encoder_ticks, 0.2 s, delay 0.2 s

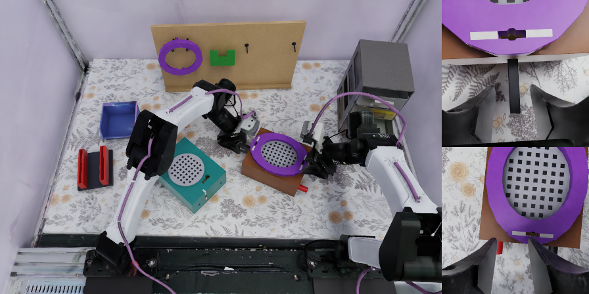R joints -2 72 49 -48 -46 -63, 249 -210 136, 25 72 -65, 94 -34 -1, 36. L joints -31 140 117 -61 48 82, 364 -34 44, -33 -67 -67, -90 44 1, 41. Camera -173 12 972, 50 2 -87, 1 -100 -2
2025,2871,2609,1506,1521,1328,36,1690,3642,3374,1354,2596,2979,41

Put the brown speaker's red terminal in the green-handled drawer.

2025,2871,2609,1506,1521,1328,36,1690,3639,3371,1354,2596,2979,0
